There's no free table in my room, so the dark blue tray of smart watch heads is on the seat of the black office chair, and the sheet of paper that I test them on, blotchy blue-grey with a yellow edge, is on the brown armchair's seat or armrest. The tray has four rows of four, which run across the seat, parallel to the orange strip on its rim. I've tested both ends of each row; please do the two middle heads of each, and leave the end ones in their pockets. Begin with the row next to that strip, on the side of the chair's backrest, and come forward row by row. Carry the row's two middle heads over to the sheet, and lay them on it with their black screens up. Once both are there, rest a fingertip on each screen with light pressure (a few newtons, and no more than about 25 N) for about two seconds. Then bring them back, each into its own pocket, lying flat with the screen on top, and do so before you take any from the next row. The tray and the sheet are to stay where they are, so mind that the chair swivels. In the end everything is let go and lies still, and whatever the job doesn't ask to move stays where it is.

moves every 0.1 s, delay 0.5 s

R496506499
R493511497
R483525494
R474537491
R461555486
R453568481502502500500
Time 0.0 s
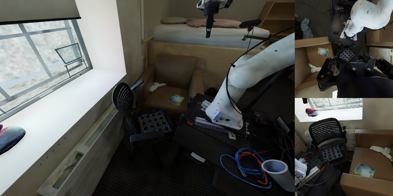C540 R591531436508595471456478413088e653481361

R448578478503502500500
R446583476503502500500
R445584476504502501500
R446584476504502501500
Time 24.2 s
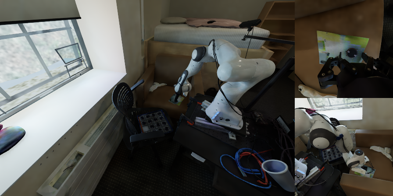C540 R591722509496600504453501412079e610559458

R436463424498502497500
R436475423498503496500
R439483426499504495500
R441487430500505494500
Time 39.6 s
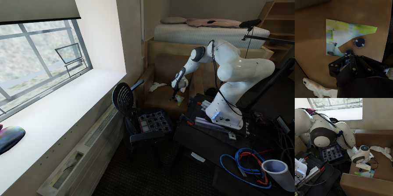C540 R586718519496600503454501411000e608560458

R502499497
R502503498
R502506499
R501509501
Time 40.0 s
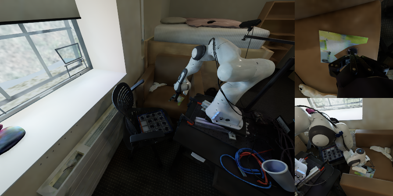C540 R591720509497600501454500411000e609557458

R501508502
R501507502
R501507502
R501507501
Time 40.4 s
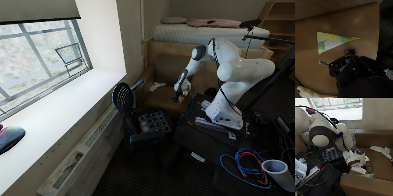C540 R591721508497600501454499411000e609558458

R501507501
R501507501
R501507501
R501507501
R501507501
R501507501
R501507501
R501507501
R501507501
R501507501
R501507501
R501507501
R501507501
R501507501
R501507501
R501507501
R501507501
R501507501
R501497501501500498500
R502487501499500496500
R502484501499500496514
R502480500499501497509
R502481500499502498540
R502483499499503498540
R503488497499503499540
R503492496499503499540
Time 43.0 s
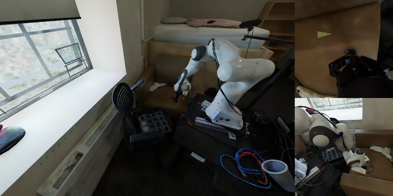C540 R591721508498600501455500411001e608558458

R503496496499503499540
R503500496499503499539
R503504496499503499530
R502507498499503499521
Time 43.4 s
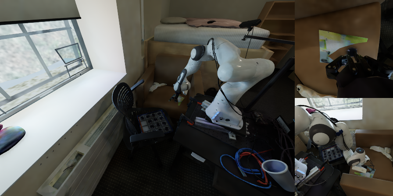C540 R591720509499600501455501411026e607557458

R502507499500503499511
R501507501
R501503501
R501500502
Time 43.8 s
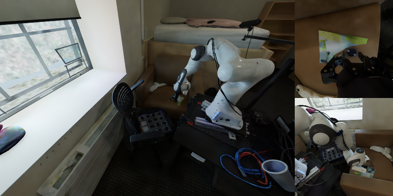C540 R591721508499600501455500411063e607558458

R501497503
R501495503
R501494502
R501494501
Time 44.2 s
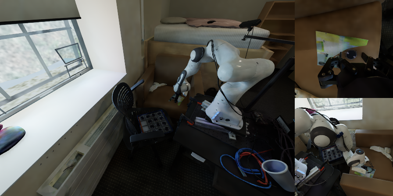C540 R591724507499600500455500411079e607561457

R501495500
R501495500
R501495500
R501495500
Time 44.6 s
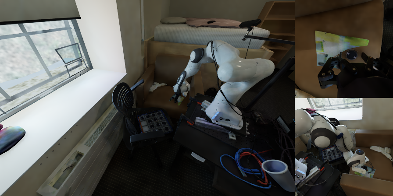C540 R591725508499600500455500411079e607562457

R501495499
R501496498
R500497496
R500498496
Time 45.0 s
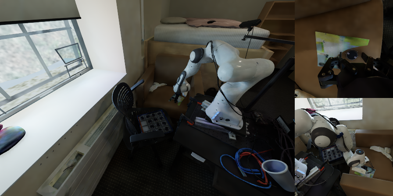C540 R591725508500600501453501412079e606562457

R500499496
R500499497
hold
hold
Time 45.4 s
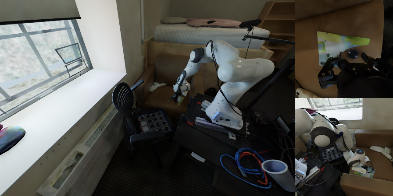C540 R591724509500600501453501412079e606561457

hold
hold
hold
R499501501500500500460
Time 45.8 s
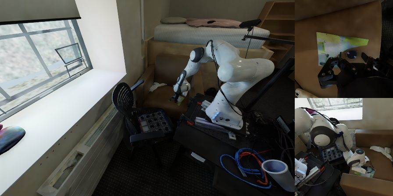C540 R591723508500600501453501412079e606560457

R499501501500500500460
R498501501500500500460
R498501501500500500461
R499501501500500500471
R499501501500500500480
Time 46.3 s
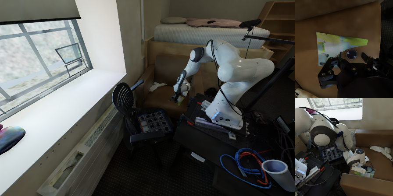C540 R591723508500600501453501412077e606560457

R499498501500500500482
R499495501500500500482
R499487501500500500482
R499479500
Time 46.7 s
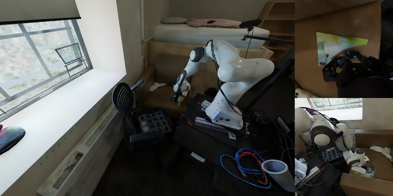C540 R591723508500600501453501412045e606560457

R496464494
R493451489
R479443473
R467438459
R453447442
